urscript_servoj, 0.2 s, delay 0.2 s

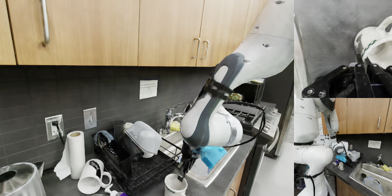R joints 39 1 -20 -163 35 171 -26, 367 97 81, 10 13 -99, -18 98 11, 7. Camera 55 504 529, 79 -56 -25, -56 -82 5
servoj([0.6835, 0.0127, -0.3577, -2.8530, 0.6155, 2.9823, -0.4596])
rq_move(235)

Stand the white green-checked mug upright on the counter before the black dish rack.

servoj([0.6835, 0.0128, -0.3549, -2.8552, 0.6161, 2.9883, -0.4598])
rq_move(154)
